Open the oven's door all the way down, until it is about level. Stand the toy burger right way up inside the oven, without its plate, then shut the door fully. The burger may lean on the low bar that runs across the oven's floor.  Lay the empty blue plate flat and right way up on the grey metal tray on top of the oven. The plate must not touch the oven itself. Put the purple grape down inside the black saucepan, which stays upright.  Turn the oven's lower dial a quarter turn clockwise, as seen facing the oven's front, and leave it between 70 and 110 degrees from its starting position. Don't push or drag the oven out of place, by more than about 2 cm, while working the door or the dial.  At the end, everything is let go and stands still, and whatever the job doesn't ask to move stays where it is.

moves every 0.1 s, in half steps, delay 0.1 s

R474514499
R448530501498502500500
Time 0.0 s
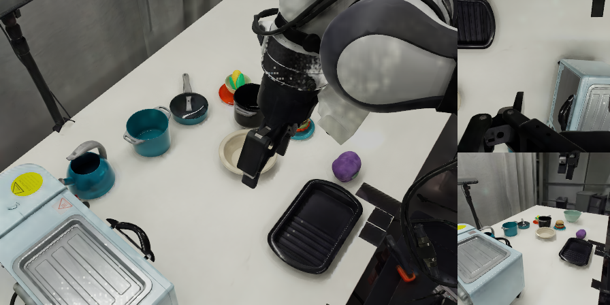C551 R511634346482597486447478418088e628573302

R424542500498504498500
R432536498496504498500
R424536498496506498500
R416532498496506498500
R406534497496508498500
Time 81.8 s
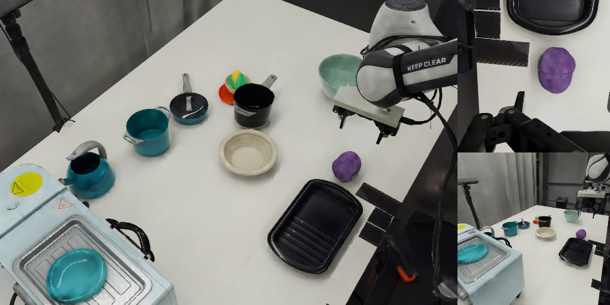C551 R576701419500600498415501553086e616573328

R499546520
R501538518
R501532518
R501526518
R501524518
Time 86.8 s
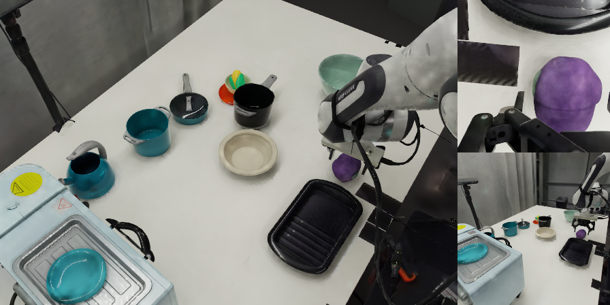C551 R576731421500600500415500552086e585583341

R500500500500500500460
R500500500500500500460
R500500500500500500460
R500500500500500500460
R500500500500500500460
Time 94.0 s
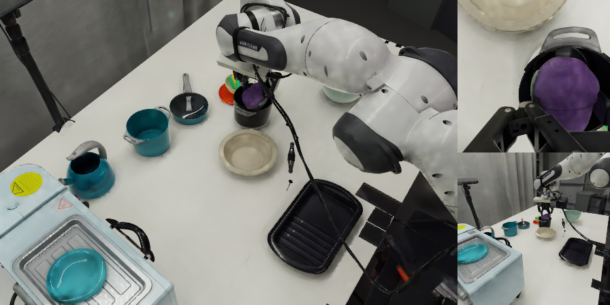C551 R517718472502600499415503552056e564623367

R492534508
R490528509
R490526509502502506490
R490518509502502506490
R490518509502502506490
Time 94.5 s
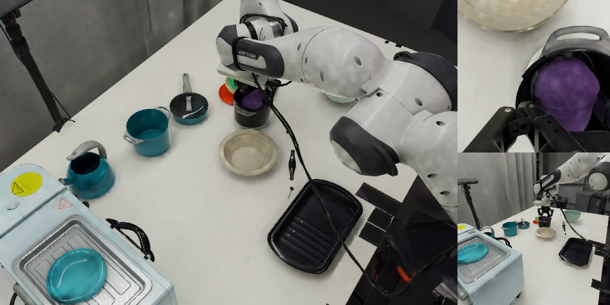C551 R517724472503600499415503552056e564625368

R490518509504500506490
R490520509504500506490
R490520507502500506490
R490516507
R492510506
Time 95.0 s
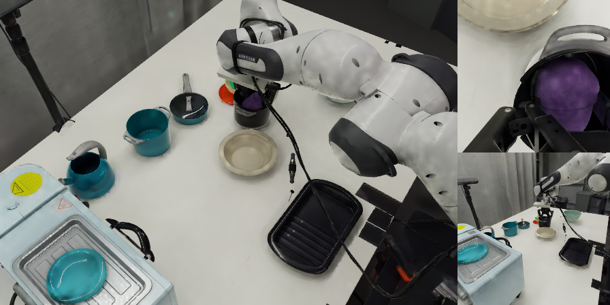C551 R517726472503600499415503552056e563626368

R490506509504500506490
R490504509504500506490
R490504507
R494504504
R496504502
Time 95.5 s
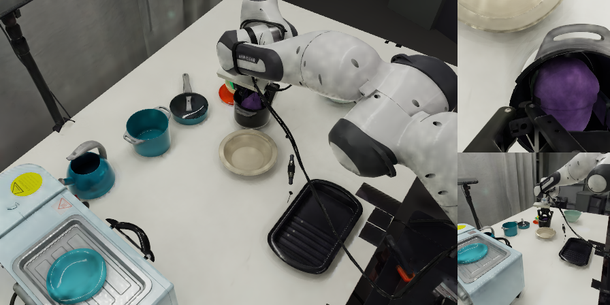C551 R516727473501600500415501553056e563627368

hold
hold
hold
hold
R504498498
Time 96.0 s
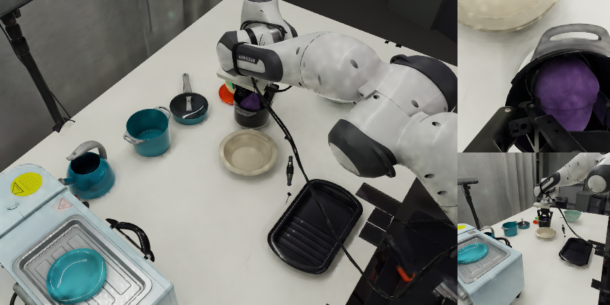C551 R516727473500600500415500552056e563627368

hold
hold
R502496498
R502496498
R502496498
R502496498
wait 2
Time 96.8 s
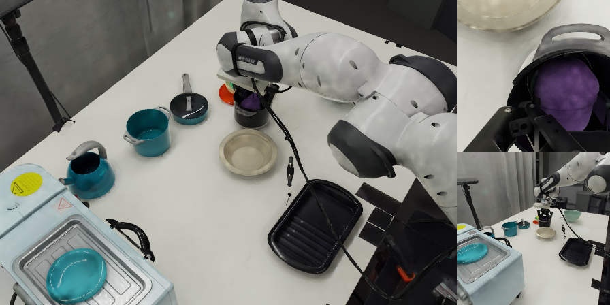C551 R516727473500600501414500552056e563627368

hold
hold
R500498498498500500519
R500498498498500500519
R500500498498500500519
R500500498498500500512
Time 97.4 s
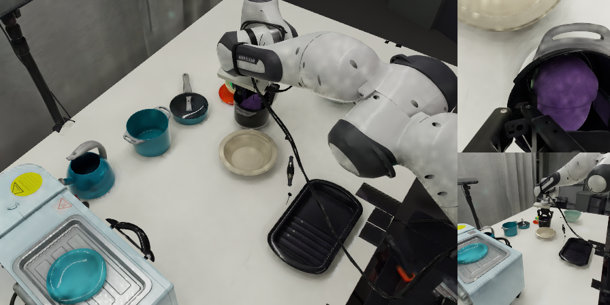C551 R516727473500600501415500552066e563627368

hold
hold
hold
hold
hold
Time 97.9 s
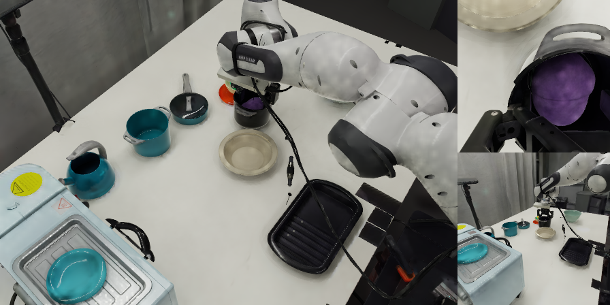C551 R516727473500600500415500552074e563627368

hold
hold
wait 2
R498474502
R498450502
R498424502
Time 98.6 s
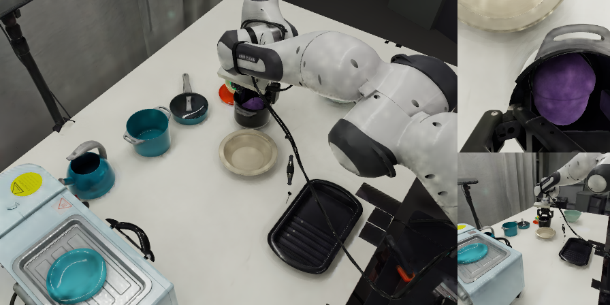C551 R516725473500600499415500552074e564625368

R500410502
R504390502502500498507
R508378502502500496507
R510370501504502494512
R510368501504502494506
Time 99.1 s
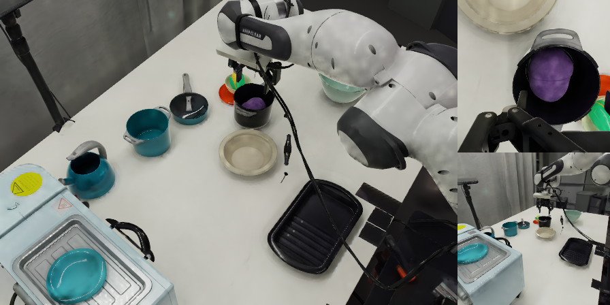C551 R515704473497600499414498551082e566619366

R510410503504504494505
R510454503502504494500
R510492505502506492500
R510512507504506492500
R508514508504504492500
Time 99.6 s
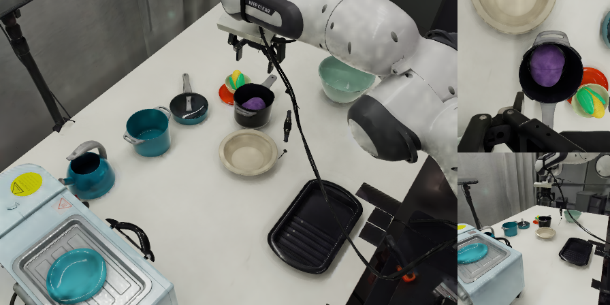C551 R515691472497600498414498551088e568614365

R507514510504504492500
R502512508504504494500
R498510506504502496500
R496504506
R494500506
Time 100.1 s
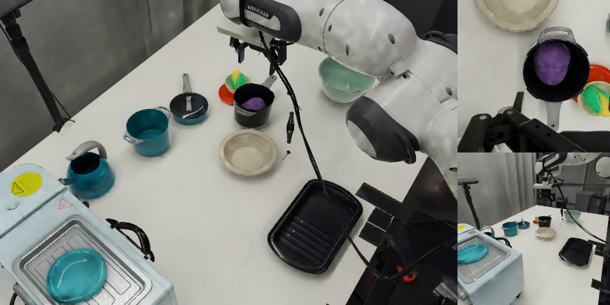C551 R516693472500600499415501552088e568615366

R496496508
R500498506
R502498506
hold
hold
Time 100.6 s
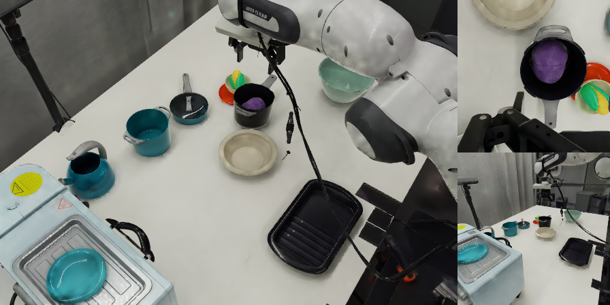C551 R516693473500600500415500552088e568615366

hold
hold
hold
hold
hold
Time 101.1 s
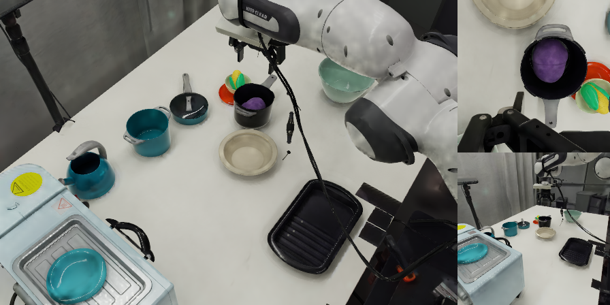C551 R516693473500600500415500552088e568615366

hold
hold
hold
hold
hold
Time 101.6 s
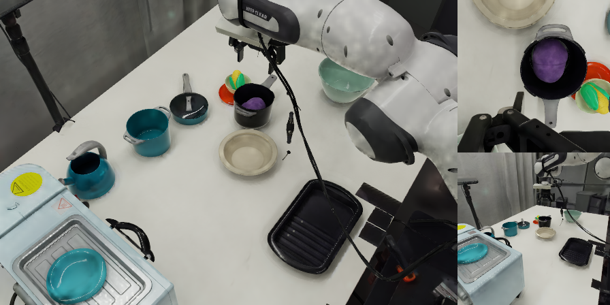C551 R516693473500600500415500552088e568615366

hold
hold
hold
hold
hold
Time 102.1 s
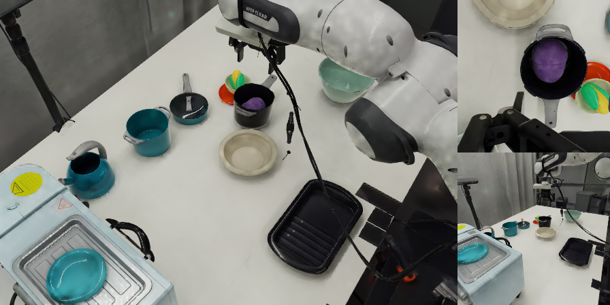C551 R516693473500600500415500552088e568615366

done
